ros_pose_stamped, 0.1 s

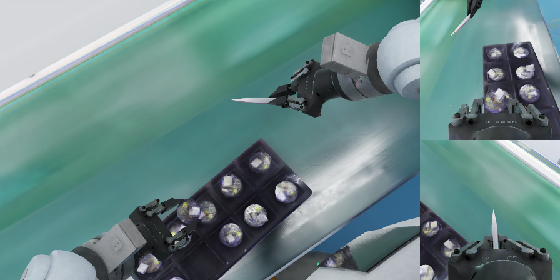R 389 -133 109, 43 37 -83, 73 -67 8, 9. L 308 98 66, 12 -69 -71, -99 -9 -8, 42. Camera 136 163 967, 28 -18 -94, -54 -84 0
right_pose: {position: {x: 0.3885, y: -0.1333, z: 0.1095}, orientation: {x: -0.871, y: -0.395, z: -0.282, w: 0.083}}
right_gripper: {position: 0.0091}
left_pose: {position: {x: 0.3081, y: 0.0979, z: 0.0659}, orientation: {x: 0.672, y: -0.635, z: 0.306, w: 0.227}}
left_gripper: {position: 0.0420}

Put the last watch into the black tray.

right_pose: {position: {x: 0.3783, y: -0.1593, z: 0.0961}, orientation: {x: -0.869, y: -0.371, z: -0.313, w: 0.100}}
right_gripper: {position: 0.0000}
left_pose: {position: {x: 0.2789, y: 0.1088, z: 0.0609}, orientation: {x: 0.683, y: -0.616, z: 0.305, w: 0.248}}
left_gripper: {position: 0.0267}
